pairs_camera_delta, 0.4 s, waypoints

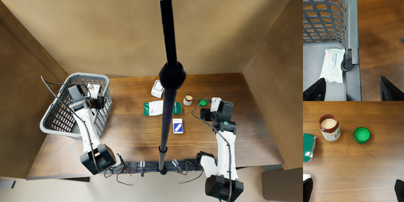R 356 64 862, 9 -21 97, 100 0 -9, 102. L -310 -8 852, 12 -19 97, 98 15 -10, 60. Camera 993, -2 -53 -85

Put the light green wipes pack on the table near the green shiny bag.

R: position x=+0 y=+0 z=+0 rotation rx=-0.1 ry=+0.1 rz=+0.0 grip=+1 | L: position x=+0 y=+12 z=+11 rotation rx=-2.4 ry=-0.1 rz=-1.6 grip=-20
